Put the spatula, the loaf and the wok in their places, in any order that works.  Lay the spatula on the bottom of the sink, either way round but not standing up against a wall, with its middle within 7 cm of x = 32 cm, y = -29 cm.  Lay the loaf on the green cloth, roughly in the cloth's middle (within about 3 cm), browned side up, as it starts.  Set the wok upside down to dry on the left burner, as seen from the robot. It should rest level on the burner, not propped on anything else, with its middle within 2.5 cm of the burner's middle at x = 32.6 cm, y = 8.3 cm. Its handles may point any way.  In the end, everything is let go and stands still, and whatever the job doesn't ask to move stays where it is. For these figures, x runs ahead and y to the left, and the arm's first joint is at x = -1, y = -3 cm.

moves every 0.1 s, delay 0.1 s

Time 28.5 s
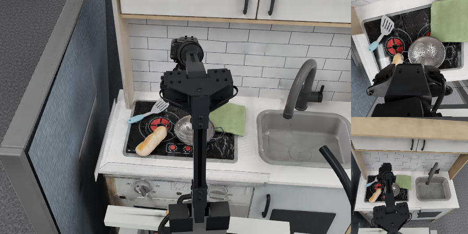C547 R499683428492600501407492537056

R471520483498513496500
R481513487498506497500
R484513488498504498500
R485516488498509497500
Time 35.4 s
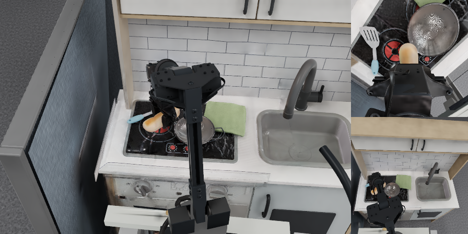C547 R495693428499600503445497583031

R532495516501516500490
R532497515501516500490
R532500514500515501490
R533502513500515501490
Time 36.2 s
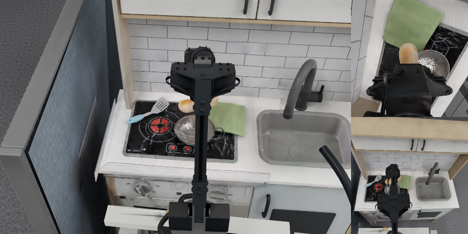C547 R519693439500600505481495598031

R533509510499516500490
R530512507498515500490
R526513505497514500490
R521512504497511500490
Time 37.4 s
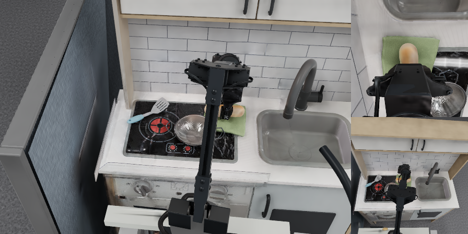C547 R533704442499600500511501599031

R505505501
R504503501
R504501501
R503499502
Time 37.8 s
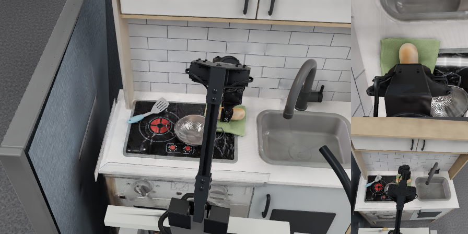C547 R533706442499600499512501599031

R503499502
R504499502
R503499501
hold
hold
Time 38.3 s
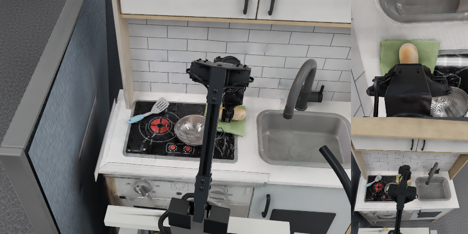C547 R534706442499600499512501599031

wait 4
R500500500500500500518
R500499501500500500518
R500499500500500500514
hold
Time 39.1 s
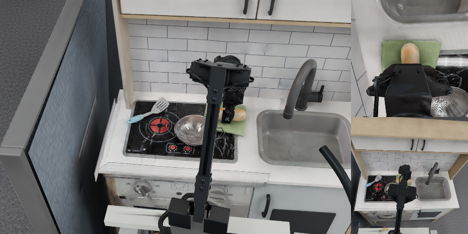C547 R534706443500600500512500599047

R499486500
R498473500
R486473500502495502500
R475476502504490504500
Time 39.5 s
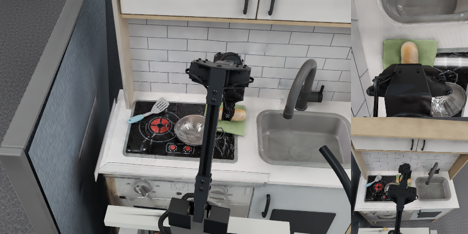C547 R534700443500600501512499599047

R468486500502487505500
R465493498501488505500
R463497497500488504500
R464497498500488504500
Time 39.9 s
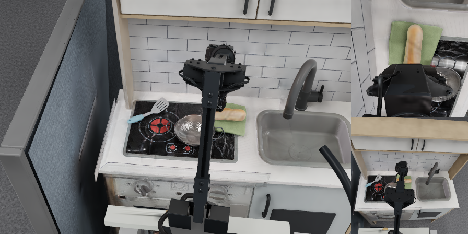C547 R524696444494600504498496600047

R464497499500489504500
R464498499500489504500
R463498499499488504500
R463498499499488504500
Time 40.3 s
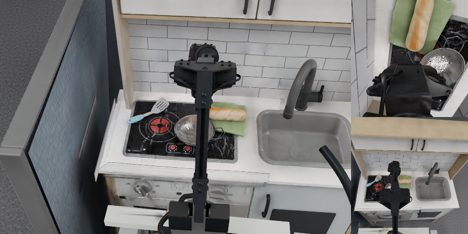C547 R510695444488599503484495598047

R464499500498487505500
R464500500497487505500
R465502501497488504500
R465504501496487504500
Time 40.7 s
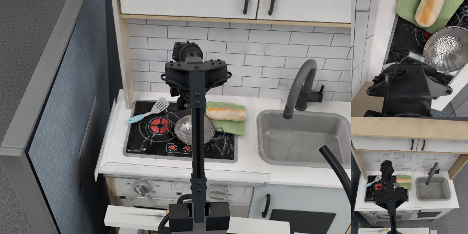C547 R499695445483599499471496596047

R476504500497491503500
R480506500497492502500
R480506500496491503500
R479506500496492503500
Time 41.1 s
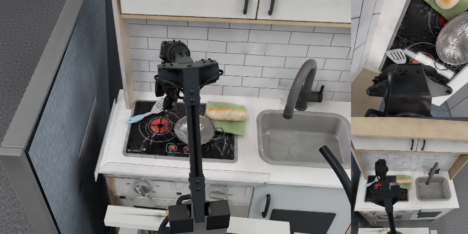C547 R490697446480598494459498591047

R483505498497494502500
R488506498498494502500
R491507498498495502500
R491507498498496501500
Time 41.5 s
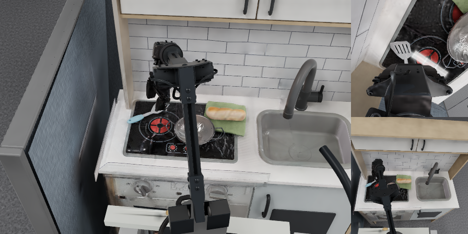C547 R487699447479597491454498589047

R492507498497497501500
R491507498497496501500
R492507498498496501500
R493506498498497501500
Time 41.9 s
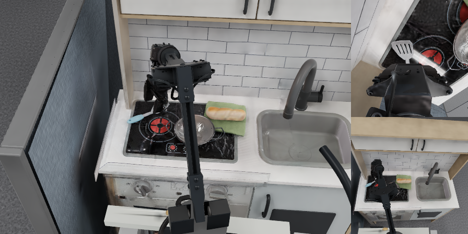C547 R486701447479597489452499588047

R494504497498498501500
R495501497
R496500498
R496500497
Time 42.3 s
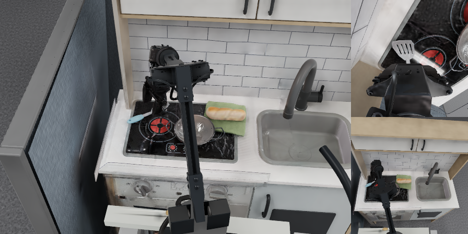C547 R485702447479597489452500587047

R496500497
R496500497
R497501498
hold
hold
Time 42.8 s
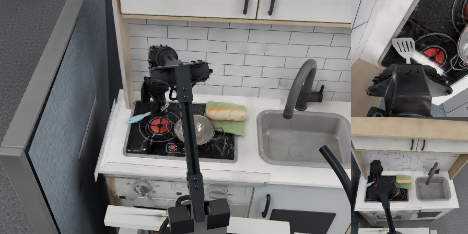C547 R484702446479597488450500587047

hold
hold
R500504500500500500486
R500508500500500500486
R500510501500500500493
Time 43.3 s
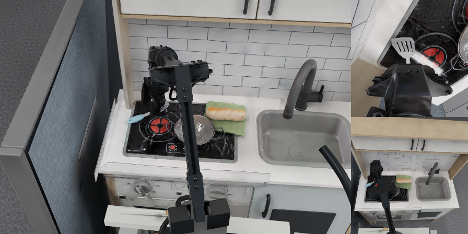C547 R484704446479597486450501587034

R500507500
R500506500
R500507501
R500508501
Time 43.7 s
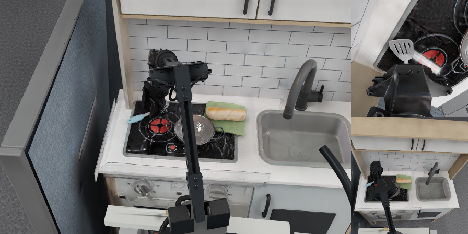C547 R484706446479597485450502586034

R500508501
R500505501
R500503501
hold
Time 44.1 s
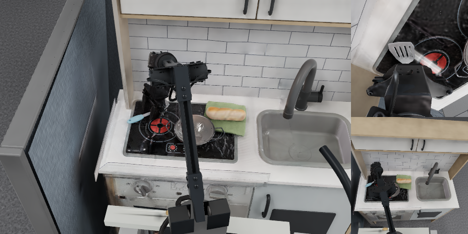C547 R484707446479597485450502586034

hold
hold
hold
hold
hold
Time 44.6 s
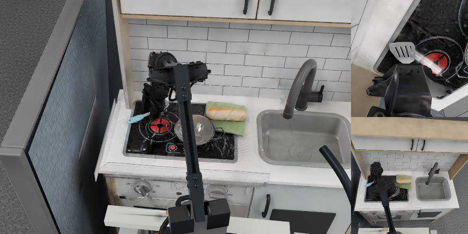C547 R484707446479597486450501586034

hold
hold
hold
R500500500501500500466
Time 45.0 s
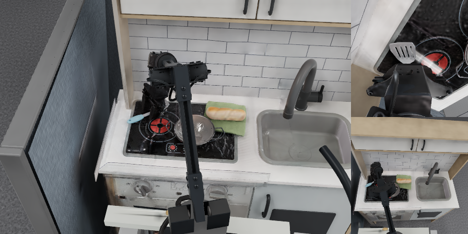C547 R484707447479597487450500587027

R500500500500500500466
R500499500500500501481
R500499499500500500491
R500500499499500500491
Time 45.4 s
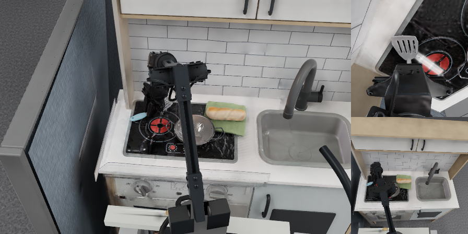C547 R483707447478597488450499586011

R501499500500500500491
R505487498
R509475496500501500491
R520474493500503501491
R528475490500503501491
R522484494
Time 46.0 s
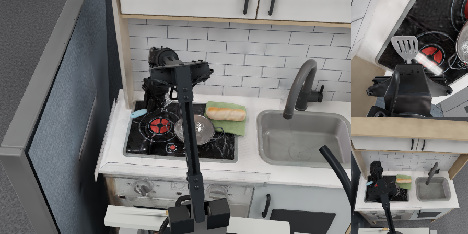C547 R487700443477596487449500586011

R524487494501503501491
R528487489500503501491
R532487487500504500491
R536488487500504500491
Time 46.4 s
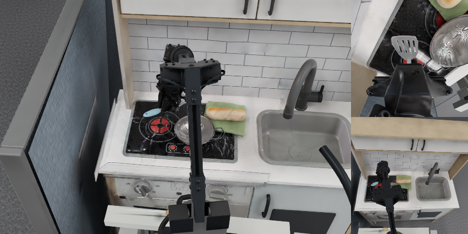C547 R496696440476596488452499588011

R535492486499504501491
R534493486499504501491
R534494485500504500491
R534495484500504500491
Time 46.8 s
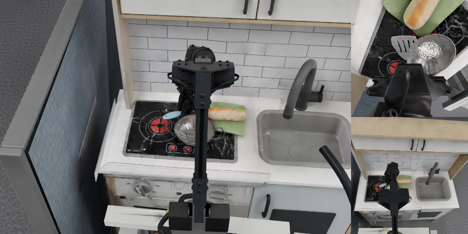C547 R509695434475596487455500589011

R534496485500504500491
R535497485500504500491
R535497484500505500491
R534498483500505500491
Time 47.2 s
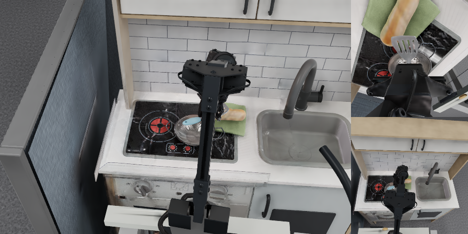C547 R521695429474596488459500591011

R534498483500504500491
R534499483500504499491
R533499483500505500491
R533500483500504500491
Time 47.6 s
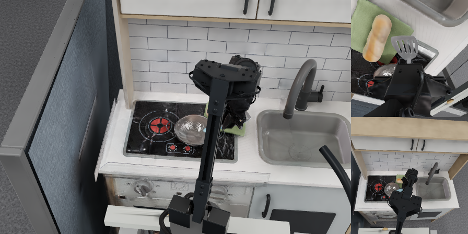C547 R535695422473596489462500593011

R534501482500504500491
R533501481499505500491
R533502481499505500491
R532502481499504500491
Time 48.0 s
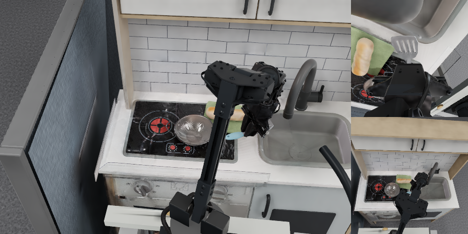C547 R546695417474596490466500594011

R532502482500504500491
R533504482500505500491
R533505483499505500491
R535504485500504500491
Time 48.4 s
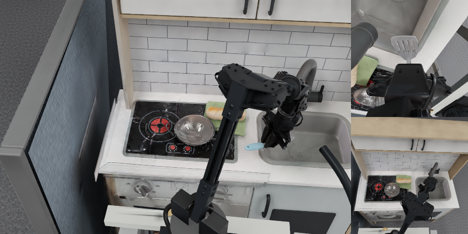C547 R558697410473596491470501595011

R535504489500504500491
R535505492500505500491
R535506499500504500491
R534507504500503500491
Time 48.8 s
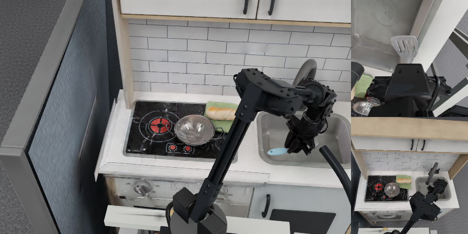C547 R573699409474596493475500597011

R529510512500502499491
R524513517
R515518523500500499491
R508522526
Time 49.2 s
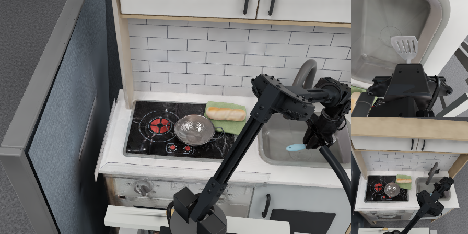C547 R583704416476597495477499597011

R503516518
R499521515499498501491
R498524514499497500491
R498525513
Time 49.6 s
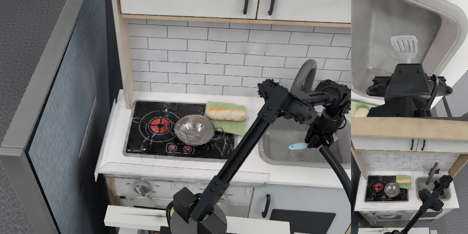C547 R583712421475597494474500597011

R497520510
R499516507
R500514504
R500512501500500500491
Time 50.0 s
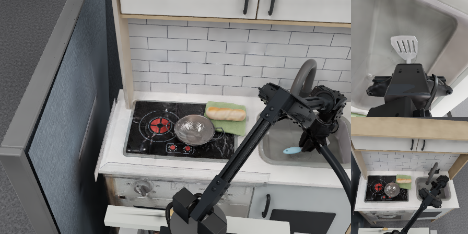C547 R583718423475597492474501596011

R501510501
R501508501
R501508501
R501508502
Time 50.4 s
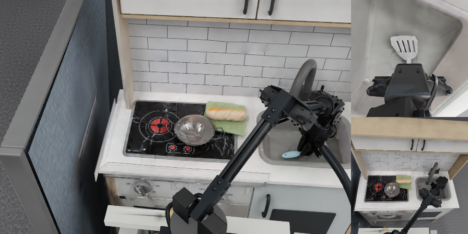C547 R583722423475596492474501596011

R501508502
R500505501
R500502501
hold
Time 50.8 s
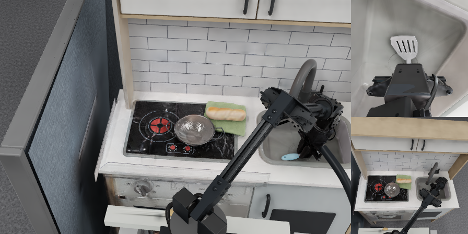C547 R583724424475596492474501596011

hold
hold
R501500500500499500540
R501500500500499500540
R500499501500500500536
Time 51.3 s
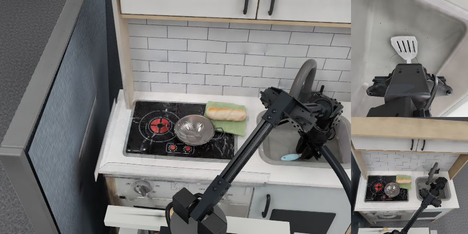C547 R583724424475597492474501596045

R500499500500500500516
R501484499501499500505
R501470499503498501500
R503457495508496504500
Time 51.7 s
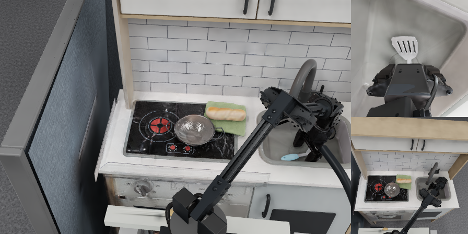C547 R583717425475597495470497595056

R504448491514494507500
R503454482515494508500
R504460475515495508500
R498470473514495509500
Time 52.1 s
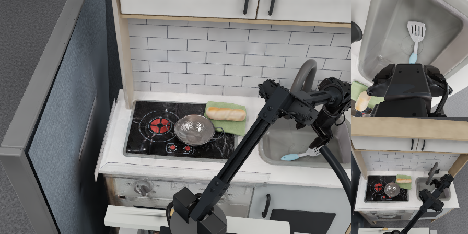C547 R582701420464593511459474587056

R492477475514495509500
R485482480514495509500
R481485483514494509500
R475488489514493510500
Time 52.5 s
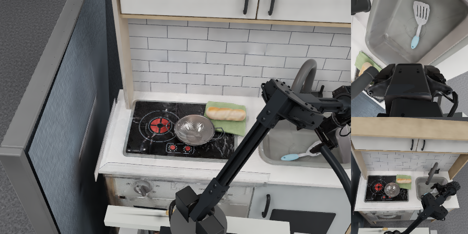C547 R576696414452585522455454577056

R472489493514494510500
R470491498514494509500
R470492503513493508500
R469493506513493508500
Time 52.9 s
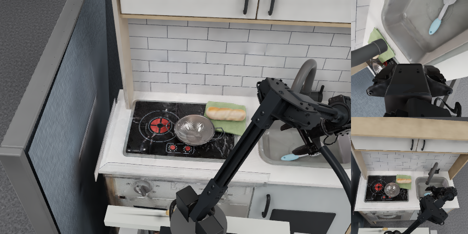C547 R565694413439572533456435561056

R468494508513493508500
R469494508512493508500
R467495510511493508500
R467497510512493507500
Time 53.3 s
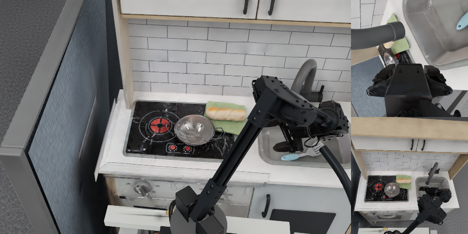C547 R553693416429559539459421545056

R468497510512492507500
R479497506506495505500
R482499505506496504500
R481500506508496505500
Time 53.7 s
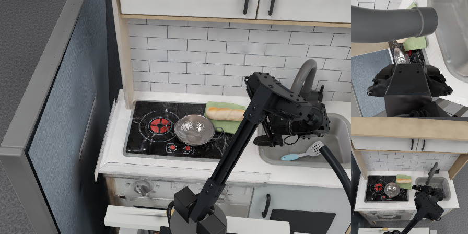C547 R544692419423549541461413531056

R480501506507496506500
R485501503504496504500
R488503502503497503500
R490503502503498503500
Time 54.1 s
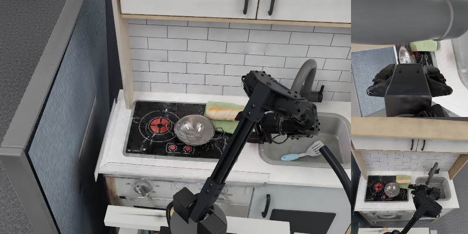C547 R539693422420543541463410522056

R490504501502498504500
R491504501503498503500
R491503501502498503500
R492503501502499503500
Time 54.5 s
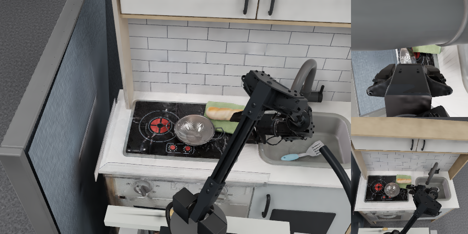C547 R536695423418540541465408518056

R492503501503498503500
R494502500
R496500500
R498498500
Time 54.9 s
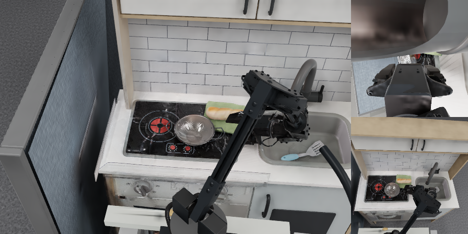C547 R534696423417538540466407516056

R499499499
R498499499
R499499499
hold
hold
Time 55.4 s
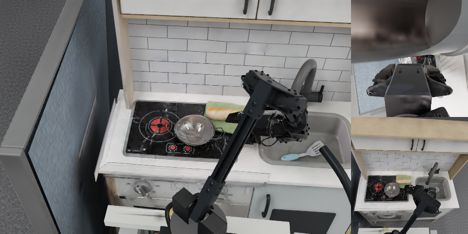C547 R534696423416537540466407515056

hold
R495502502
R490503505
R489505505
R493503503
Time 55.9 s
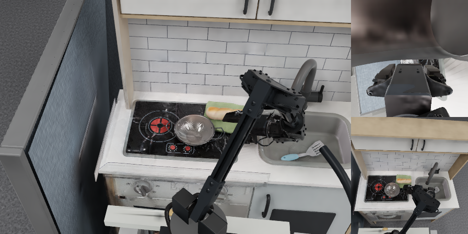C547 R531696424415534540469406514056

R495503502
R495504503
R494504503
R493504503
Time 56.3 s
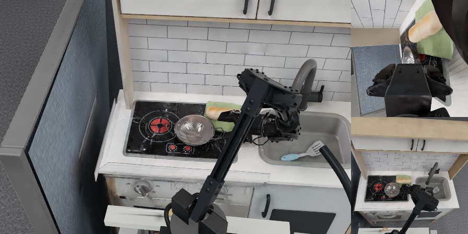C547 R529696425415534540469406514056

R494505503
R496504502
R499503501
R500502501
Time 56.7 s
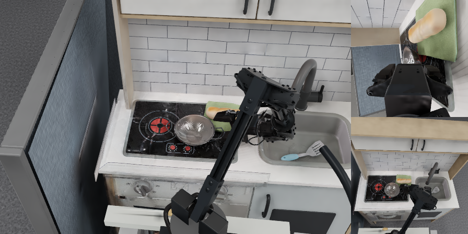C547 R527697426415534539469406514056

R501502501
R501502501
R501502501
hold
hold
